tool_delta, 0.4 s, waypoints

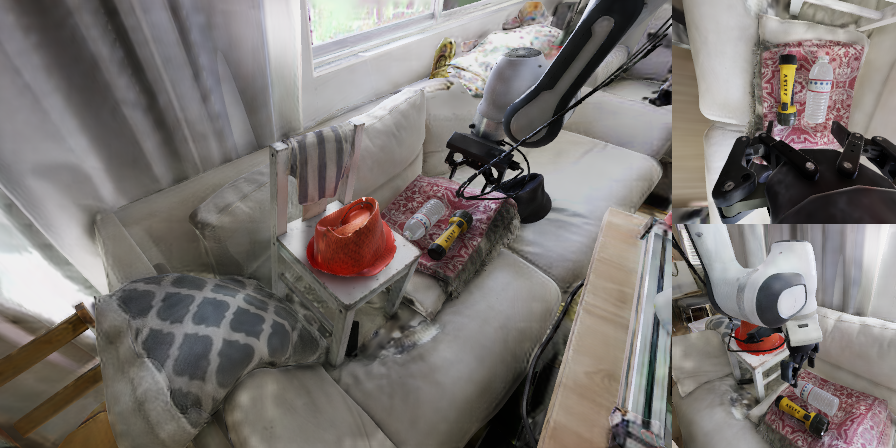R 325 559 722, -8 99 7, -76 -11 64, 88. Camera 900, -4 69 73, 100 6 0

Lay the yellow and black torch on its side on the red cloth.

done
